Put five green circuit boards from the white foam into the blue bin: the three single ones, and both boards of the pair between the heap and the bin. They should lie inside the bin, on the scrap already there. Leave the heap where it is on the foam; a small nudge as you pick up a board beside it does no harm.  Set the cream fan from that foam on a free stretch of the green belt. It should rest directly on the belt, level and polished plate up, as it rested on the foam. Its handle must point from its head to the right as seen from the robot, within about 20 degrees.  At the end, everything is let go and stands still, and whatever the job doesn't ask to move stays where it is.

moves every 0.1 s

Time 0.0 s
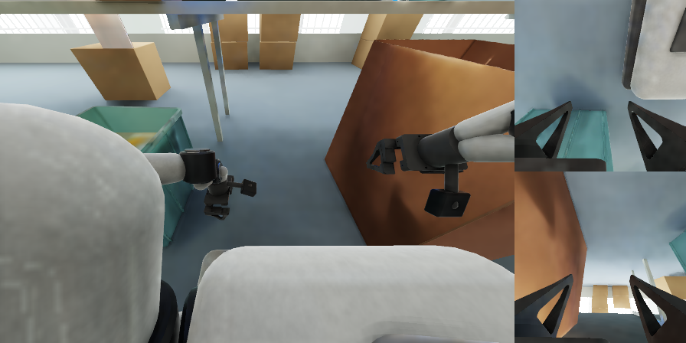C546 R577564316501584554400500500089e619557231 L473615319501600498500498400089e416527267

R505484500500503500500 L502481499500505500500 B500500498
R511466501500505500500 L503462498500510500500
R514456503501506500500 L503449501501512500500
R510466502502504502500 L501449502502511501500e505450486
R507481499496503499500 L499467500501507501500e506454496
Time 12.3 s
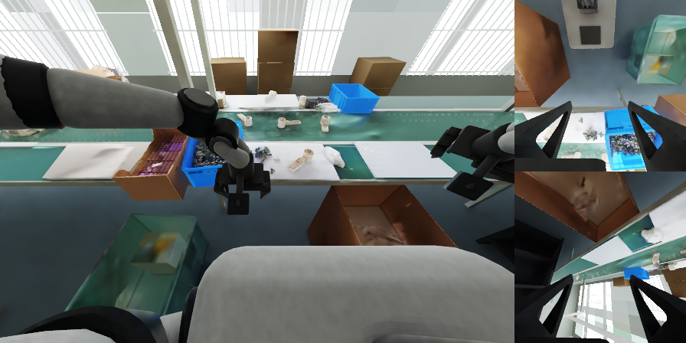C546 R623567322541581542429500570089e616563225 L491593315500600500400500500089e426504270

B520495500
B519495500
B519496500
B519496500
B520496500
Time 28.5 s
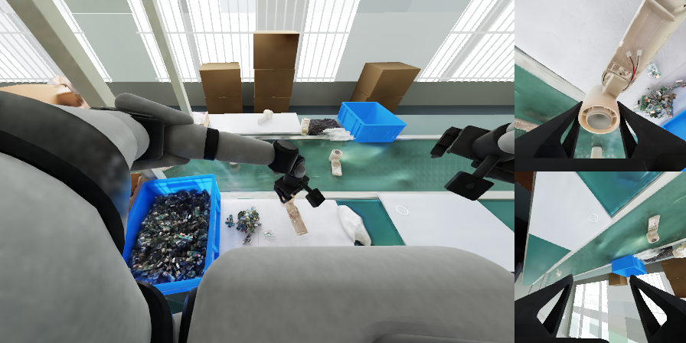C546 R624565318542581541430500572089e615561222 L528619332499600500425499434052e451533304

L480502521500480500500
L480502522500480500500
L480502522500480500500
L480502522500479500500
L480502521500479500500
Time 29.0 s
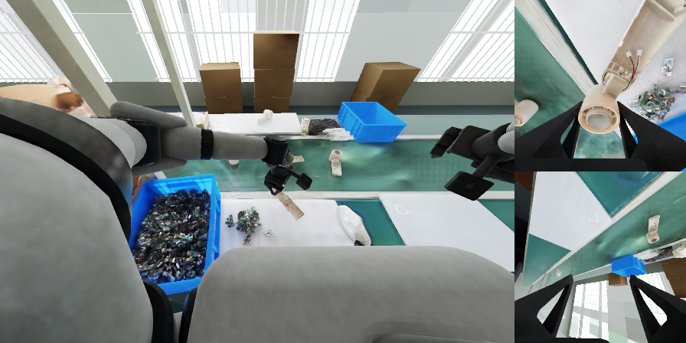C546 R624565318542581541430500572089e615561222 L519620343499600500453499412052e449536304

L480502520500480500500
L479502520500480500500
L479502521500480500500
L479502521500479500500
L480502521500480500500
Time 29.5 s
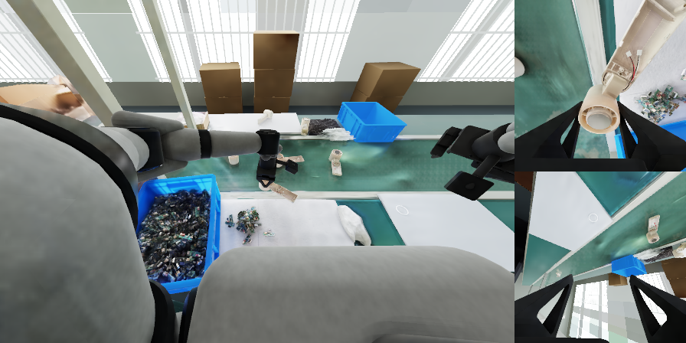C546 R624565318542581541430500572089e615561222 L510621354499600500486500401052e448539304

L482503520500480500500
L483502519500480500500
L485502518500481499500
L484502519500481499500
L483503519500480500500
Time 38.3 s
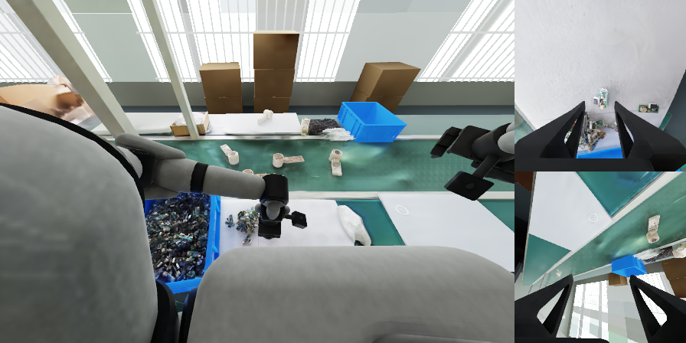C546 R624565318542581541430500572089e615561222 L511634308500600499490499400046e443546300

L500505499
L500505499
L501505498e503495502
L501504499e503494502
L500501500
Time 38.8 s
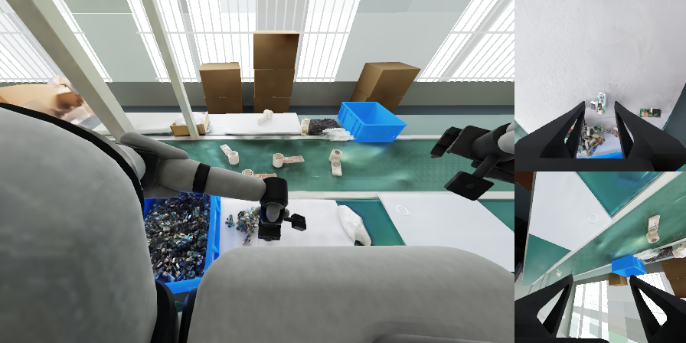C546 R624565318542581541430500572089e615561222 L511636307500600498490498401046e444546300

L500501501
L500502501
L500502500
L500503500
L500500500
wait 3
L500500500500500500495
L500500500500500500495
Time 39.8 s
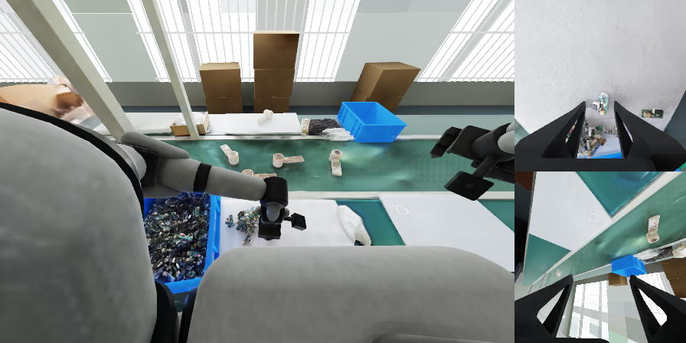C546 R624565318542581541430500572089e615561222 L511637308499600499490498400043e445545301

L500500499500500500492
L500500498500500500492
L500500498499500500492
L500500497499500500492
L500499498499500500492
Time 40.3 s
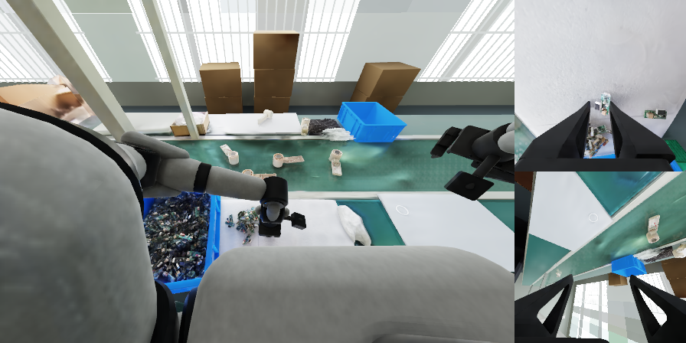C546 R624565318542581541430500572089e615561222 L511637308500600500490500400028e445545301

L500499497499500500492
L500499497499500500492
L499499498499500500492
L500499497499500500492
L500499498499500500495
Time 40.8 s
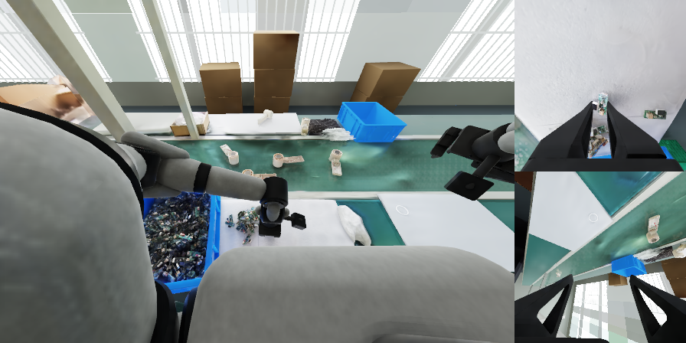C546 R624565318542581541430500572089e615561222 L511637308500600500490500400021e445545301

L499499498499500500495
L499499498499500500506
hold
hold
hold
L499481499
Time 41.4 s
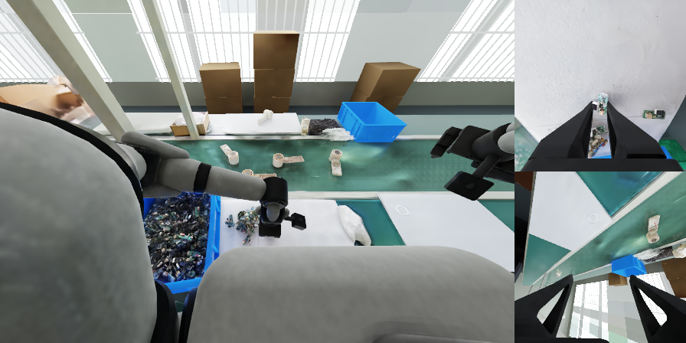C546 R624565318542581541430500572089e615561222 L511636307500600498490498401021e444543300

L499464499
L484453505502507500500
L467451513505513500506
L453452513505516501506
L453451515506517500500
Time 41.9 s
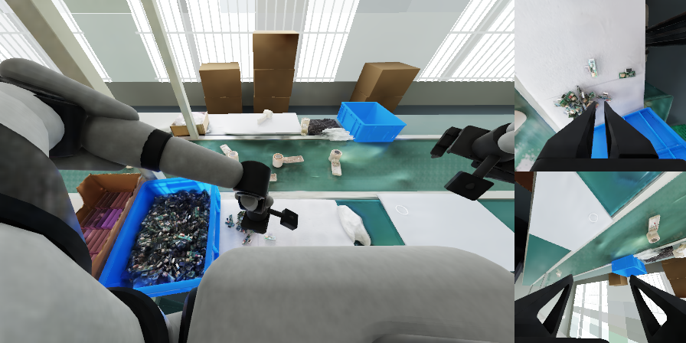C546 R624565318542581541430500572089e615561222 L499618303500600493470494405012e437518292

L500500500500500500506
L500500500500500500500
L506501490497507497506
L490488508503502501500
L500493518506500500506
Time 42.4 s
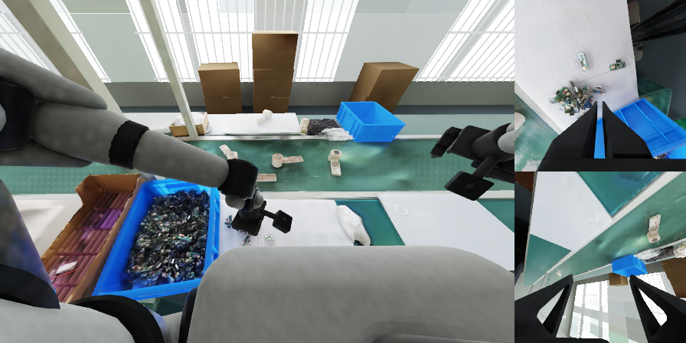C546 R624565318542581541430500572089e615561222 L496617300500599490467490406006e434512286

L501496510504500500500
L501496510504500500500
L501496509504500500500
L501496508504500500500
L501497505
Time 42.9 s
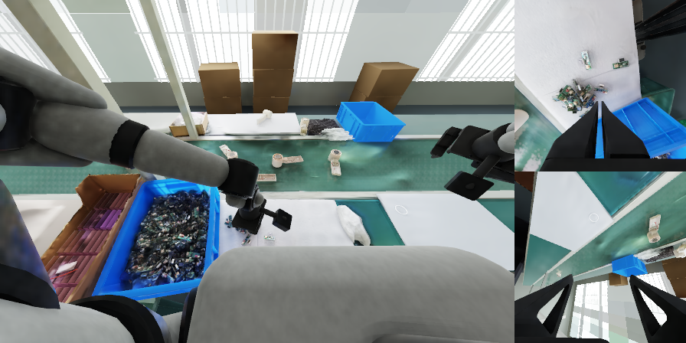C546 R624565318542581541430500572089e615561222 L496616302500600492467493406004e434512286

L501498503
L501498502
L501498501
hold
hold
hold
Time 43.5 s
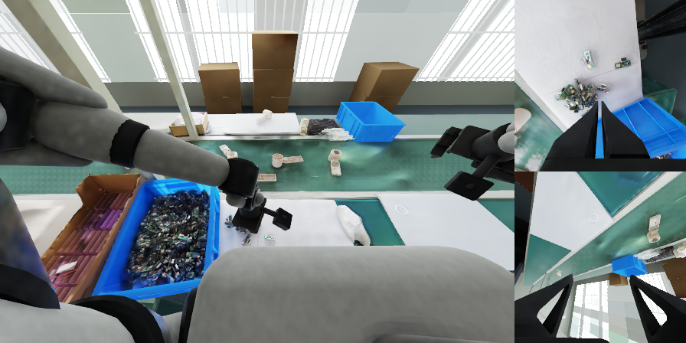C546 R624565318542581541430500572089e615561222 L496616303500600493467494406004e435514287

L513503502501494500538
L526507504503487500538
L533513497502486500525
L526515494500487500507
L518512495499491500500
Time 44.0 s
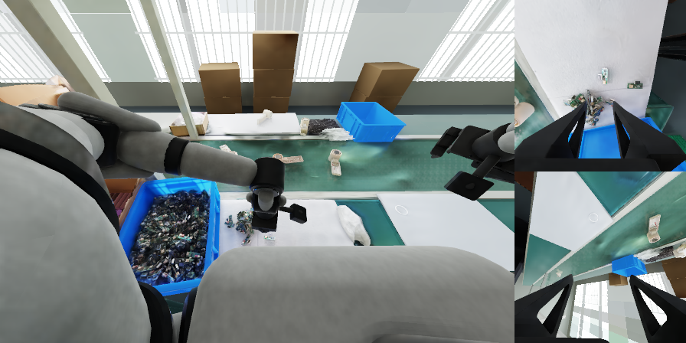C546 R624565318542581541430500572089e615561222 L508619306500600501486501401041e439530297

L510513495499495500500e510518509
L505514496499497500500e510505506
L505511499
L505508500
L504508497499499500500
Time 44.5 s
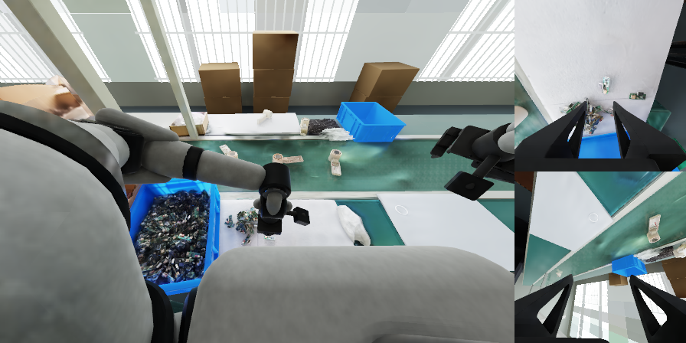C546 R624565318542581541430500572089e615561222 L510624306500600502490502400041e443536300

L502507497
L502506496e505498502
L501505499499498500500e506494503
L501505500
L503504500
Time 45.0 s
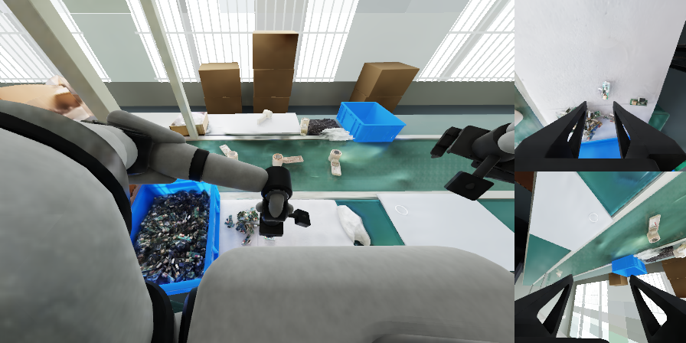C546 R624565318542581541430500572089e615561222 L511627306499600501492501400041e445537301

L501503498
L500502498
L499501497
L499501497
L500501497
L500501497
L500501498
L500500498
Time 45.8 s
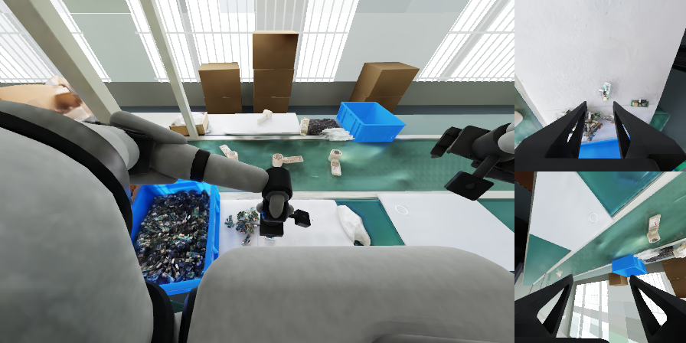C546 R624565318542581541430500572089e615561222 L511628306499600501492501400041e446537301

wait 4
L500501499
L500502497
L500503497499501500500
L500503498
L501503499500502500500
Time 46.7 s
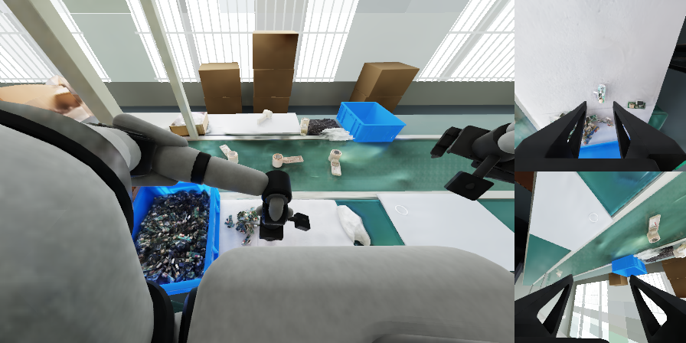C546 R624565318542581541430500572089e615561222 L511630304500600499492499400041e446538301

L501503500
L501503498
L500502499e503495501
L500503500e503495501
L500502504
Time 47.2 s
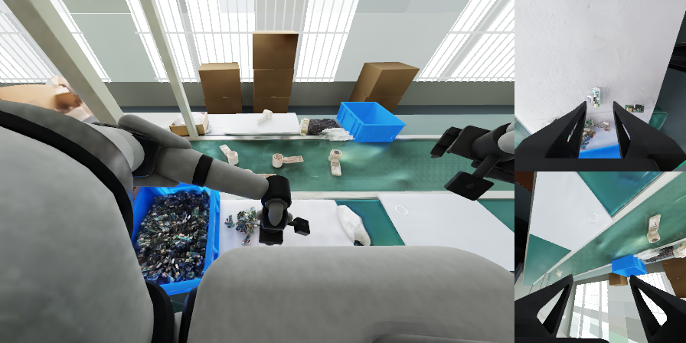C546 R624565318542581541430500572089e615561222 L511633302499600498491498400041e447539302

L501501506
L501501504
L500502503
L500503503
L500504503
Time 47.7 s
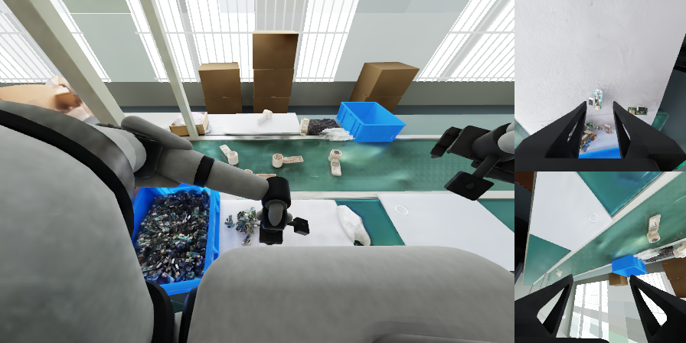C546 R624565318542581541430500572089e615561222 L511634302499600498491498400041e447539302

L501502503
L501502503
L501503503
L500504503
L500503503
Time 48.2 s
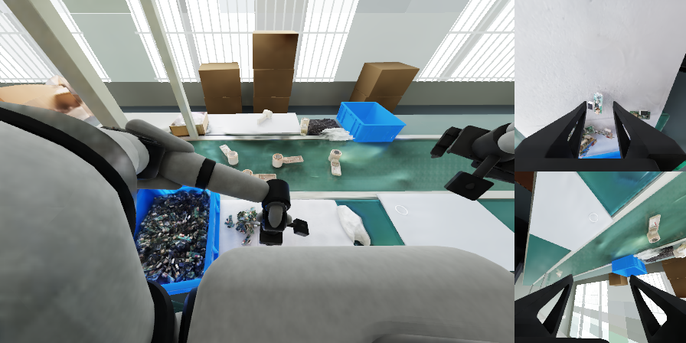C546 R624565318542581541430500572089e615561222 L511636302499600498491498400041e448541302

L500501503
L501501502
L501501502
L501501503
L500502503
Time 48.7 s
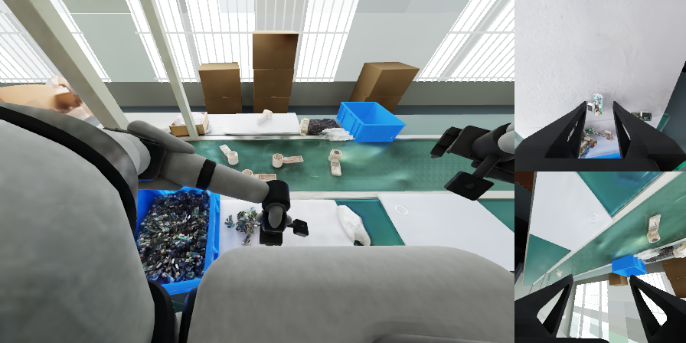C546 R624565318542581541430500572089e615561222 L511637302499600498491498400041e448541302

L500500500500500500500
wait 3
L500500501500500500495
L500499500500500500495
L500499500500500500492
L500499500500500500492
L500500499500500500492
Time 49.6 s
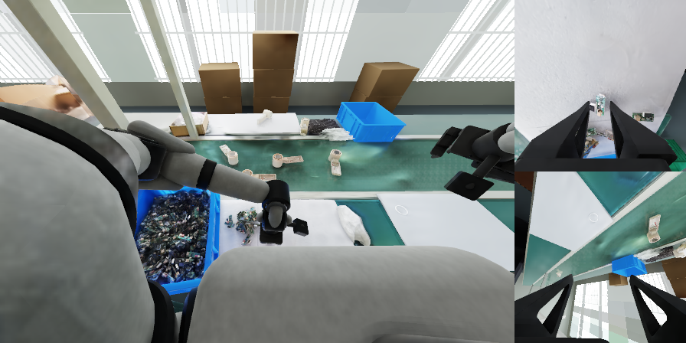C546 R624565318542581541430500572089e615561222 L511637303500600499491499400030e448541302

L499500498500500500492
L499500498499500500492
L499500498499500500492
L499500498499500500492
L499500498499500500492
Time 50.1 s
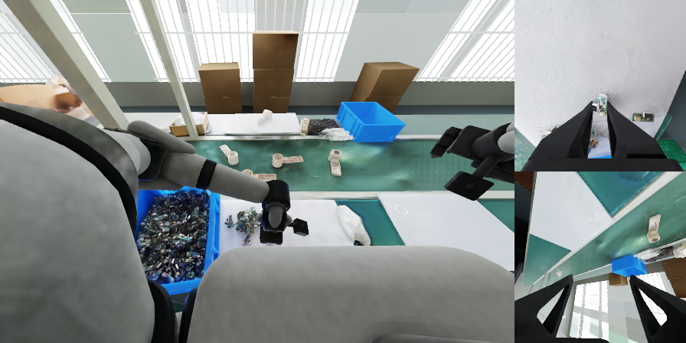C546 R624565318542581541430500572089e615561222 L512637303500600499491499400021e448541302

L500499498499500500495
L500499498500500500495
L500499499500500500506
hold
L499482499
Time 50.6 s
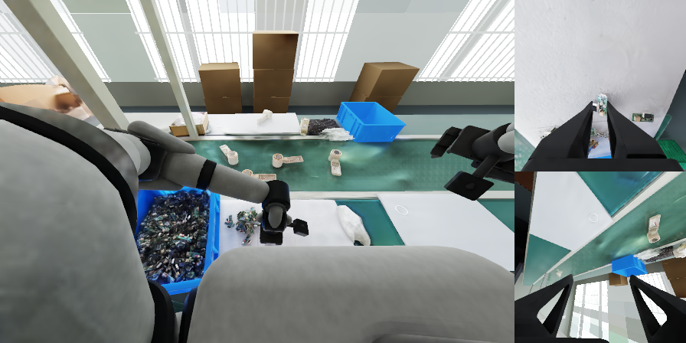C546 R624565318542581541430500572089e615561222 L512637302500600498491498400020e447539301

L498464499
L483452504501507500500
L467451513504514500500
L453452513505517501500
L453451514505517501500
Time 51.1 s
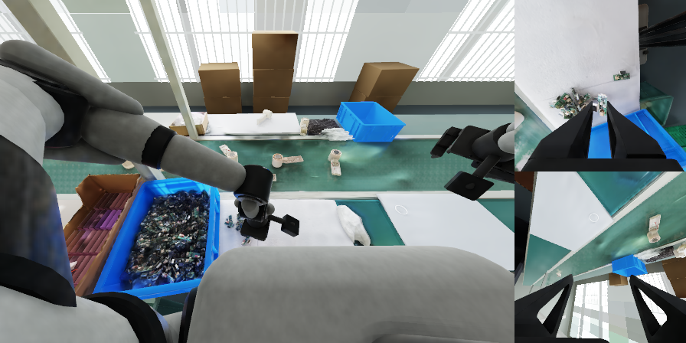C546 R624565318542581541430500572089e615561222 L498618299500600495471495405020e439513289

L452452514505517501500
L452454514505517500500
L457466514505515500500
L461478515505512500500
L463486513504511500500
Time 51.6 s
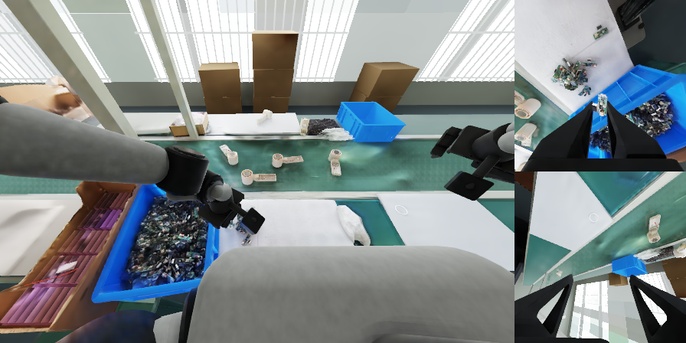C546 R624565318542581541430500572089e615561222 L477605302499600496445496417021e430494258

L473488511503507500500e486505468
L474490513504507500500e485509472
L469495510502509499500
L460498508501509500500
L471495510503506500500
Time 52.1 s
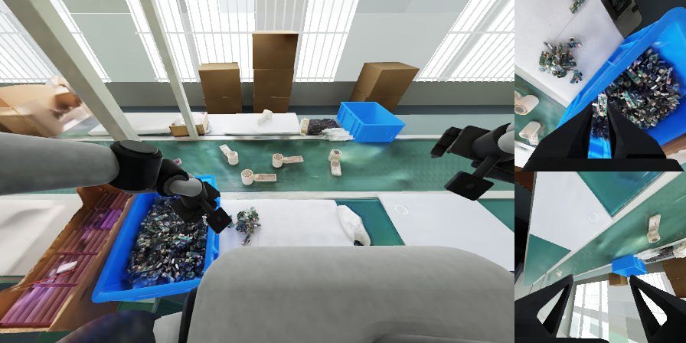C546 R624565318542581541430500572089e615561222 L462603304499600497433497426021e425497246

L474497510503508500500e491509486
L470500510503512500500e490511490
L462505507501510500500
L476504503501506500500
L490506508503502499500
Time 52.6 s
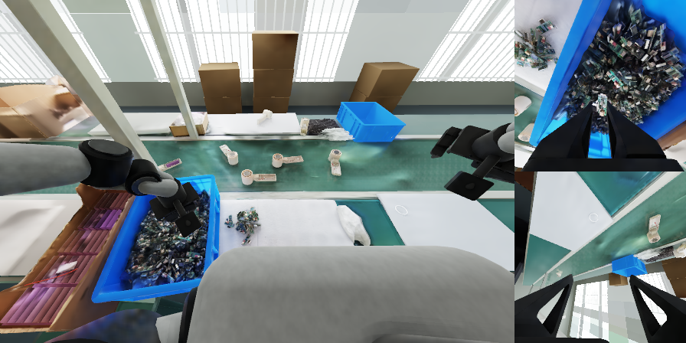C546 R624565318542581541430500572089e615561222 L449606306498600498422497437021e422501244

L497511507503501499500
L495513506
L497510506e494507506
L496507508e494507503
L497506504
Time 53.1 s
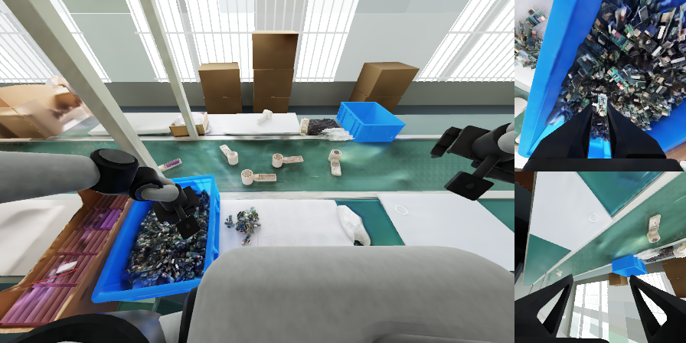C546 R624565318542581541430500572089e615561222 L447612307499600499421498438021e420503248

L498505502
L498502506
L498501507
L498501507
L499501508
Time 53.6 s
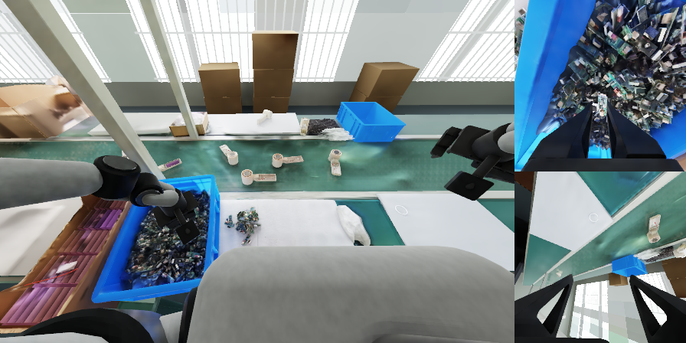C546 R624565318542581541430500572089e615561222 L446615306499600498422498438021e420504249

L499501508
L499499507503500500522
L500497507503500500522
L500496508503500499515
L501495508
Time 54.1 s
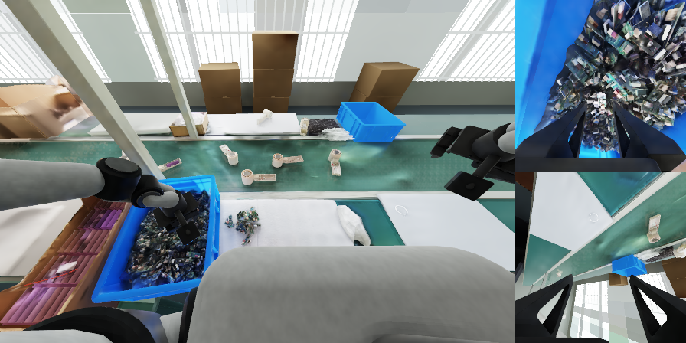C546 R624565318542581541430500572089e615561222 L446616306499600498422498438041e420504249

L500495508
L500495508
L500496506
L500497504
L500498503
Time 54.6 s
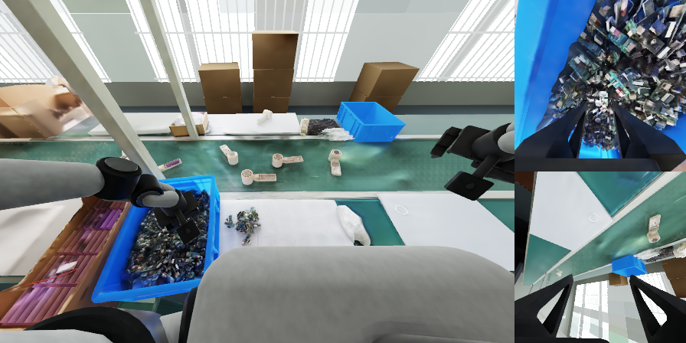C546 R624565318542581541430500572089e615561222 L446616307500600499422499438041e420504249

L500498502
L500498501
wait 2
L505478500500506500500
L510457500500512500500
L518458497500514501500
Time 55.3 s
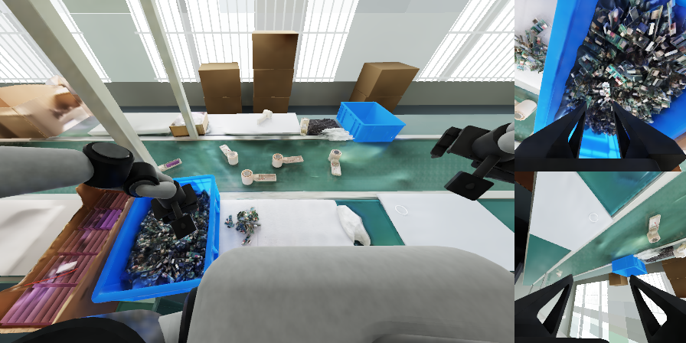C546 R624565318542581541430500572089e615561222 L448606309499600501415500447041e420502245

L525472490500512501500
L527484483498511500500
L528491482499510500500
L530496482499509500500
L532500480498509501500
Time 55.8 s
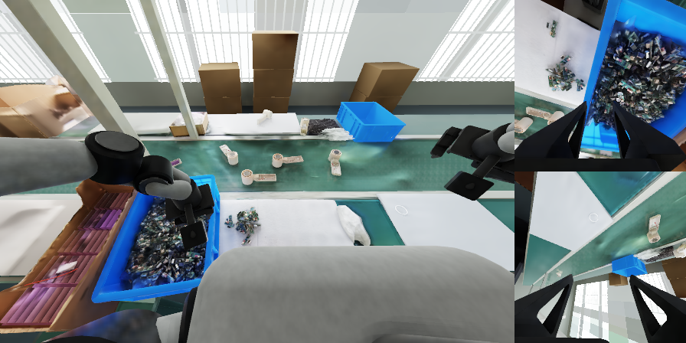C546 R624565318542581541430500572089e615561222 L463600301501600500407501463041e421500242

L530500483499509502500
L533500482500511501500
L532501482499510501500
L530506484499510501500
L531512485499511501500
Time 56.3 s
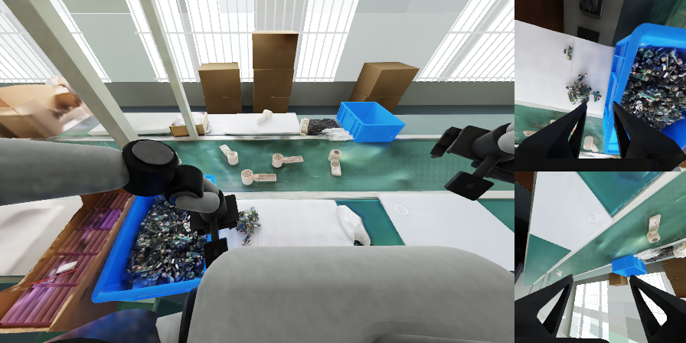C546 R624565318542581541430500572089e615561222 L478601295499600502402499479041e423500248

L531515483498511500500
L531519485498511500500
L529523487499510500500
L528525487498510500500
L528525486498511499500
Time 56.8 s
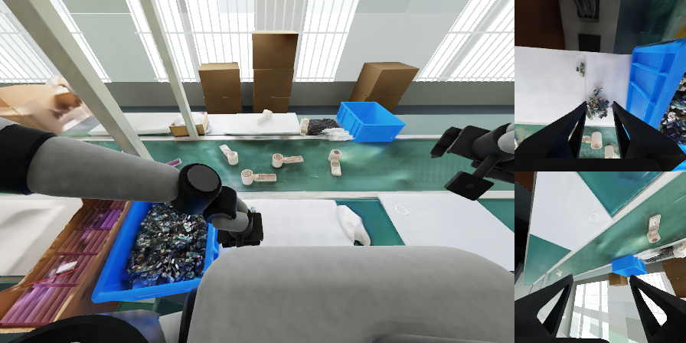C546 R624565318542581541430500572089e615561222 L492611290499600502400499496041e426504268

L528525488498511499500
L523523490498509500500
L515516492498506500500e507519525
L509514496499503500500e504517517
L504515498500502502500
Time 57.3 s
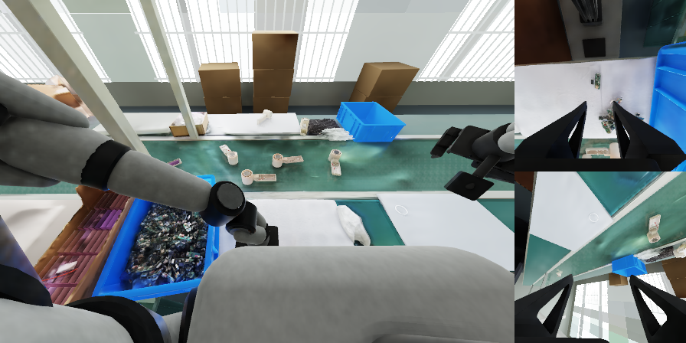C546 R624565318542581541430500572089e615561222 L501621287501600501400501508041e431512282

L504515497500502502500
L504512494499502501500
L502511495
L501509497499501501500
L500507497
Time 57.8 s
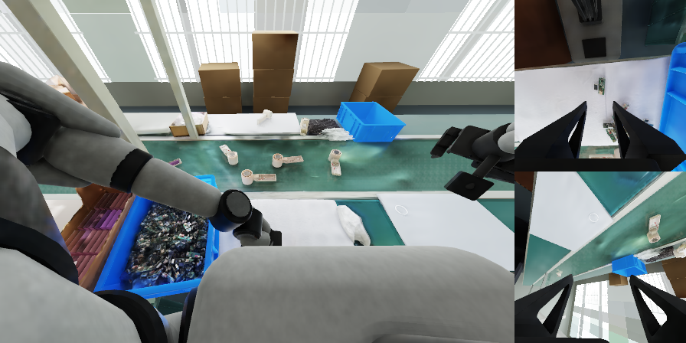C546 R624565318542581541430500572089e615561222 L503626287501600501401500510041e434517288

L500506497499501501500
L501505497e498510503
L501505497500501501500e498510502
L500505497
L498503497
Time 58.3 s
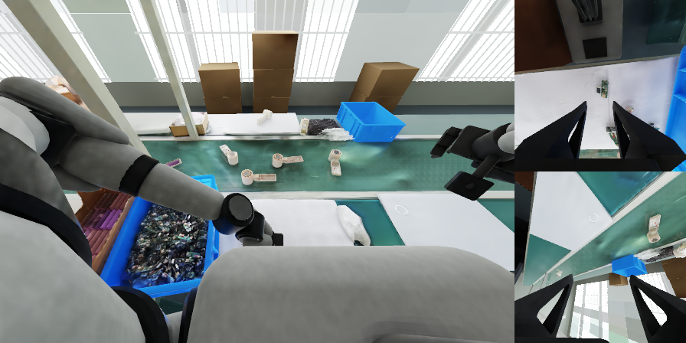C546 R624565318542581541430500572089e615561222 L505628286501600501401501512041e434521289

L497502498
L497501498
L497501498
hold
hold
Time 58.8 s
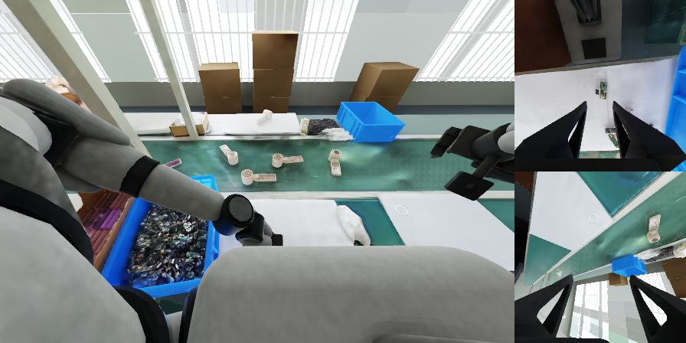C546 R624565318542581541430500572089e615561222 L504629286500600501401500512041e434521289

hold
L499506499
L499512499
L500513497
L502509498
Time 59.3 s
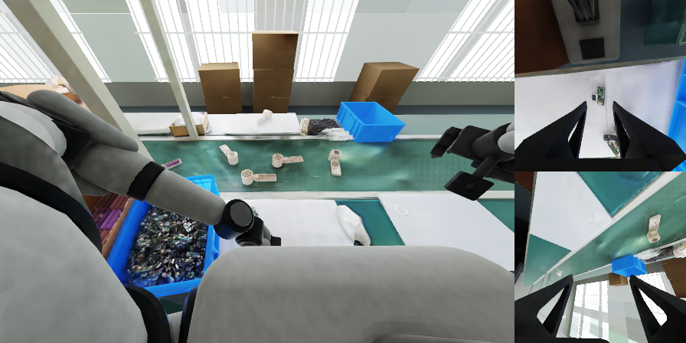C546 R624565318542581541430500572089e615561222 L503633285498600501401498511041e434525291

L502507498
L502506499e496510499
L503504498499501498500e495510498
L501503499
L498504500
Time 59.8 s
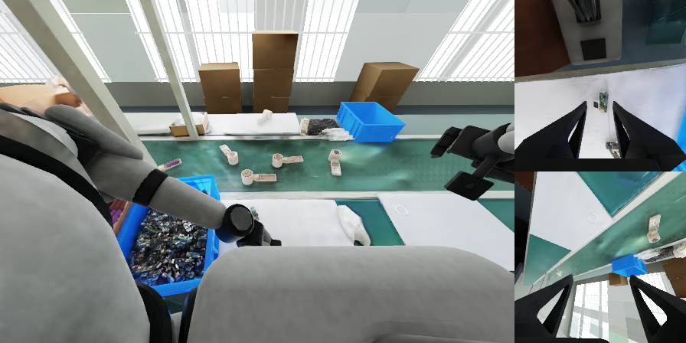C546 R624565318542581541430500572089e615561222 L504636285500600500401500512041e434529291

L499504500
L500502500
L501500500500500500495
L502499500500500500495e497504498
L502499499499500499492e496503498
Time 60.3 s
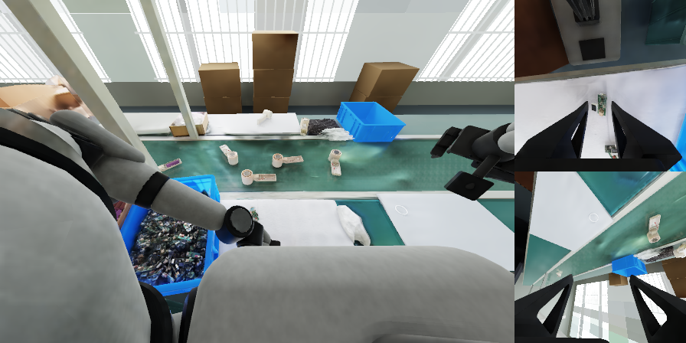C546 R624565318542581541430500572089e615561222 L503638285499600500401499512035e434530291

L501498499499500499492
L501498500500500499492
L500498500500500500492
L500498500500500500492
L500498500500500499492
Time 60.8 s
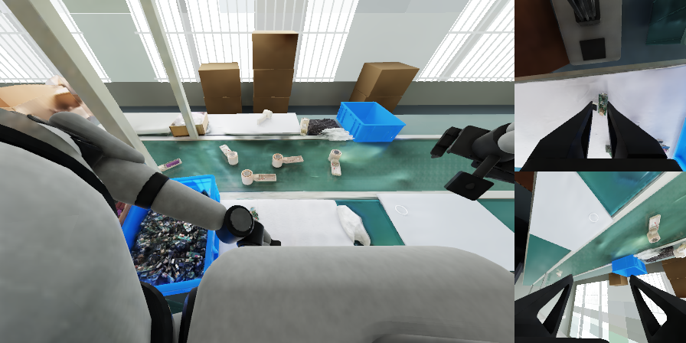C546 R624565318542581541430500572089e615561222 L504638285499600500401499512021e433531291

L500498500500500500492
L500499500500500500495
L501499499500500500495
L501499500500500500506
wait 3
L500483499
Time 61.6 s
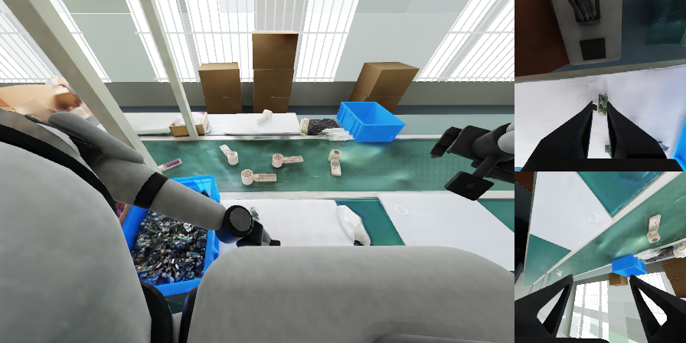C546 R624565318542581541430500572089e615561222 L503637285499600500401499512021e432529290

L500468499
L488456507500498500500
L474455514501496500500
L464456517502494500500
L465456517501493499500
